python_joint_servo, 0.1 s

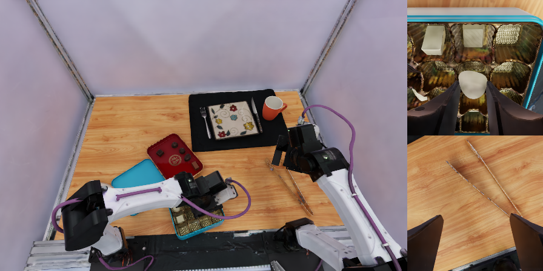R joints 11 58 59 -59 19 26, 229 -304 184, 55 -23 -80, -35 -94 3, 84. L joints -68 92 62 -42 1 5, 117 14 64, 9 -29 -95, -95 -30 0, 32. Camera -99 23 874, 55 -3 -83, -5 -100 1
right.servo_j([0.198, 1.013, 1.036, -1.037, 0.336, 0.454])
right.gripper.move(0.084)
left.servo_j([-1.186, 1.612, 1.085, -0.738, 0.017, 0.085])
left.gripper.move(0.032)

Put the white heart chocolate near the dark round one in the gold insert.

left.servo_j([-1.182, 1.617, 1.087, -0.721, 0.018, 0.088])
left.gripper.move(0.020)
